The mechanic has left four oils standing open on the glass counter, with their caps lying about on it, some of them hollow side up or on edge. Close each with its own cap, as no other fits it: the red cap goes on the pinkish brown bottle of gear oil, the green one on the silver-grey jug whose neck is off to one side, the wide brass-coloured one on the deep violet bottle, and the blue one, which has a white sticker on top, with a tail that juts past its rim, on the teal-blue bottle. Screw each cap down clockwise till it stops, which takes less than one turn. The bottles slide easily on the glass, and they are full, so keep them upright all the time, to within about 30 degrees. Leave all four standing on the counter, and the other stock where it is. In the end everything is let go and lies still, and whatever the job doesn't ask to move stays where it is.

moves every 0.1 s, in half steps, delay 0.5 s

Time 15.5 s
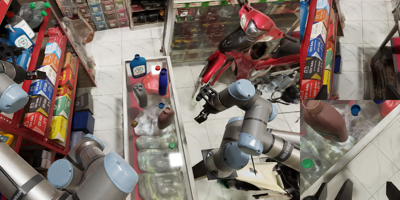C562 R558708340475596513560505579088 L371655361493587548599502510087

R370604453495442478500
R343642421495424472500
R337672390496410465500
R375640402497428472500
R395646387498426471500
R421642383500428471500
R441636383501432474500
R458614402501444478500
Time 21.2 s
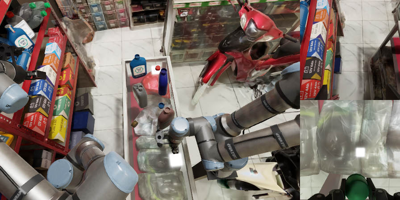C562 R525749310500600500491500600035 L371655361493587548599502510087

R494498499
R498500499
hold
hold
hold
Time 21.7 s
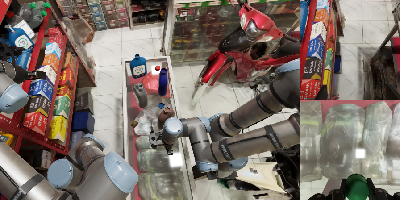C562 R517747308500600500489500599035 L371655361493587548599502510087

R496496505
R480480515500506500490
R454458534500512500490
R427430559500522500490
R403404590500530500490
R387380625500536500490
R380362661500542500490
R383350693500546500490
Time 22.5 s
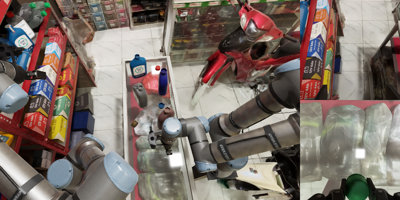C562 R516746309500600500489500599035 L371655361493587548599502510087

R413382658500538500490
R427380678500538500490
R442380693500540500490
R456374715500542500490
R471400671500532500490
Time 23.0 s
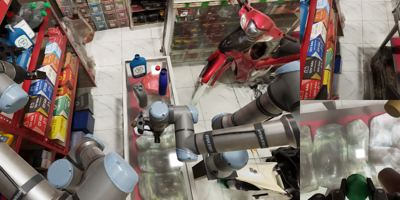C562 R501731323500600500505500600035 L371655361493587548599502510087

R486404673500532500490
R500414662500530500490
R507422650500526500490
R509438620500522500490
R509458583500514500490
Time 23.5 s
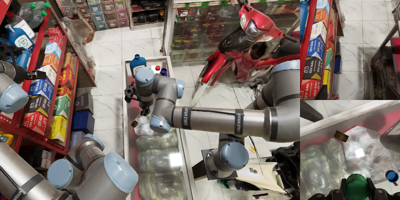C562 R490714347500600500524500597035 L371655361493587548599502510087

R507476549500508500490
R506488527
R502494514
R503498508
R502498505
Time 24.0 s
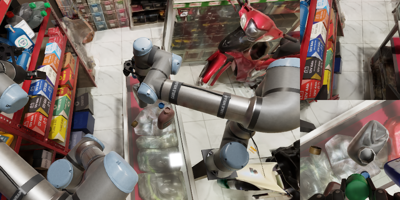C562 R489700374500600500539500592035 L371655361493587548599502510087

R501500503
hold
hold
hold
hold
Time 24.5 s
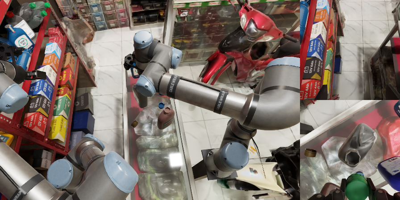C562 R489697378500600500542500591035 L371655361493587548599502510087

L503502503500504500500
L513510510496514500500
L528522521492532499500
L548538535487550499500
L569552546484570497500
L589566555482588496500
L607576559481604494500
L622584559482614492500
L636588554483620490500
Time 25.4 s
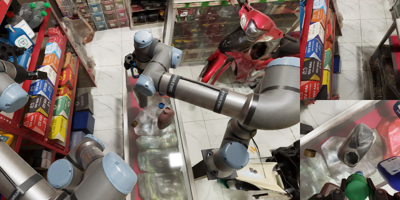C562 R489697378500600500542500591035 L372656362495588547600503505087

L643590549483620488500
L645588539486616487500
L640584530490610484500
L627574520491596485500
L608562513493580486500
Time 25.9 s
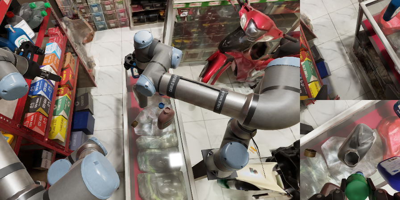C562 R489697378500600500542500591035 L385666370517592536591499460087

L580546507496560489500
L553530504497538492500
L531516503498522495500
L517508501499512497500
L508504501
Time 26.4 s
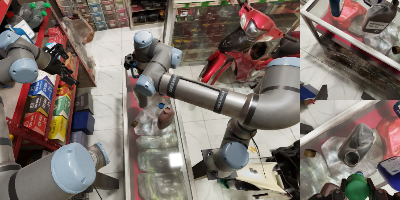C562 R489697378500600500542500591035 L406679376538592512553489416087

L504502500
hold
hold
hold
hold
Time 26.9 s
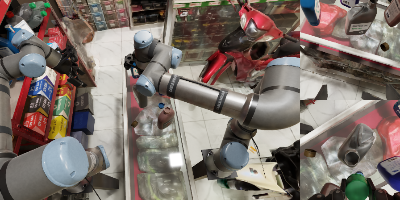C562 R489697378500600500542500591035 L414683377543590503535486407087

L503500503501502498500
L512502512500514496500
L528508526499528493500
L548516544497548488500
L570528558497566483500
L593542570495584476500
L616558578496596470500
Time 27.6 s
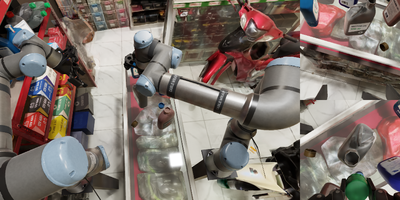C562 R489697378500600500542500591035 L415684377543590502533486407087

L637576581495604463500
L655592579495608458500
L669608572494610454500
L678620558493606451500
L677628545492600448500
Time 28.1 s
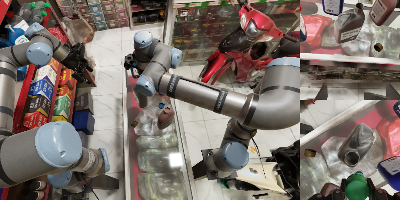C562 R489697378500600500542500591035 L423686383548587488506483402087

L669628528492590450500
L654620514492576455500
L629604505493562462500
L597580500493544471500
L563552497495528482500
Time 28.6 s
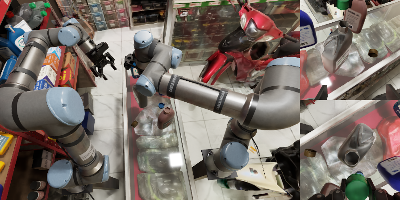C562 R489697378500600500542500591035 L446700395550575458449486415087

L536532499498516490500
L518516499498508495500
L509508500
L504504500
hold
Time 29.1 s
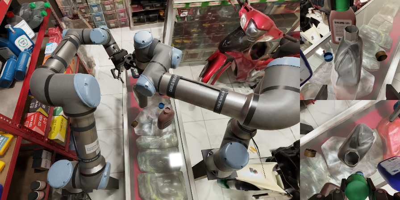C562 R489697378500600500542500591035 L467717398545562436419498441087

hold
hold
hold
hold
R490506502 L502506496
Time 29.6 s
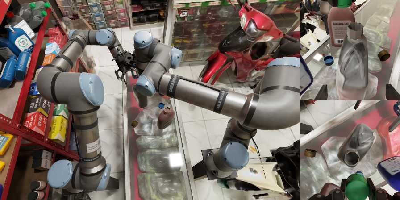C562 R489697378500600500542500591035 L471719397544560433416500445087

R480510506498500499490 L504510491
R470516508 L508516488500502500500
R463520510497500497490 L509520484
R458522510 L512520483
R457522509 L512520483502504501500
R459522508497500497490 L512520483
R469518506 L508514486
R479514504 L508516486
R488512501 L508518486
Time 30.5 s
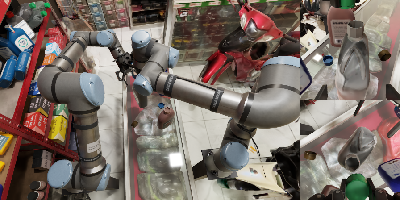C562 R486699379501600500542500591035 L471722396544560433416500445087

R494510499 L508520486
R498508499 L508522486
R498506499 L508520488
R500504500 L506520487
R501504498 L505518489
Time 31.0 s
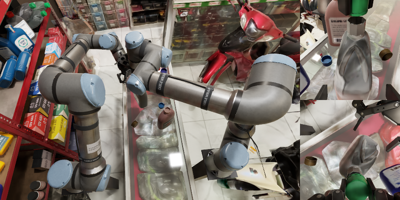C562 R481701381502600499542500591035 L473725394543560433415500447087

R501504498 L505516489
R501506498 L504514491
R501506498 L506512492
R501504498 L505510494
L505508494
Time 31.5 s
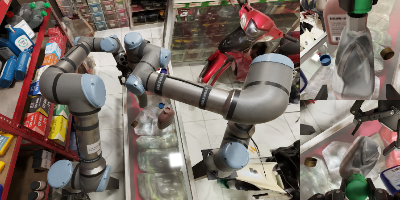C562 R481702381502600498542501591035 L474728392542560432415500447087

L503508493
R500502500 L502508495
L502506495
L502504495
R500502500 L502502496
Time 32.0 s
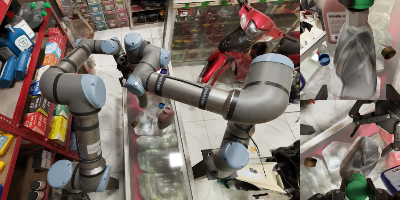C562 R481703381502600498542501591035 L475730391542560432415500447087

R502504501
R502506501
R500508500
R500508500
R500508500
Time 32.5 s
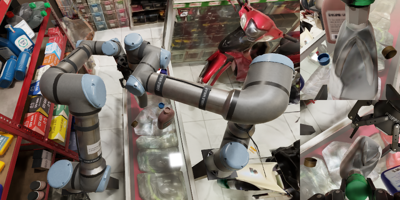C562 R481703381502600498542501591035 L475732390542560432415500447087

R500508500
R500510500
R500508500
R500506500
R500504500
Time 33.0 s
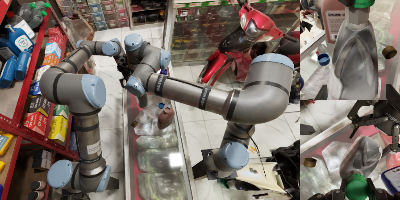C562 R481704381502600498542501591035 L475732390542560433415500447087

hold
hold
hold
hold
hold
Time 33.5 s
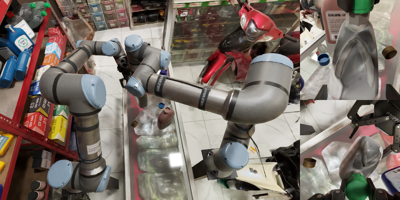C562 R481705381502600498542501591035 L475732390542561433415500447087

R500500500500500500514
R500500500500500500507
R500500500500500500507 L500500500500500500460
R500500500500500500507 L500502500500500500460
R500502500500500500505 L500502500500500500460
R500504500
R500506500 L500502500500500500460
R502508501502500501500 L498502499498500499460
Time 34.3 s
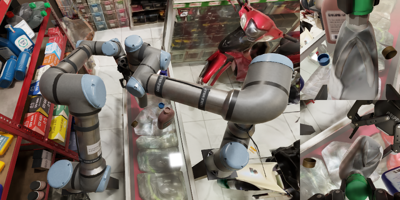C562 R481706381502600498542501591035 L475732390542561433415500447087

R502508501 L498502499498500499460
R502508501 L498502499498500499460
R502506501
R502506501501500503500
R502506501
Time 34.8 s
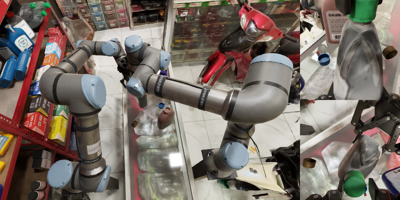C562 R481706381502600498542501591041 L476732390543561433415500447063

R503506499
R503506499503500503500
R504506500
R504504502
hold
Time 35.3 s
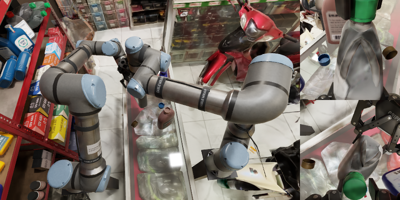C562 R481707381502600499542500591042 L476732390543560433415501447063

hold
hold
hold
hold
R500498500500502500460
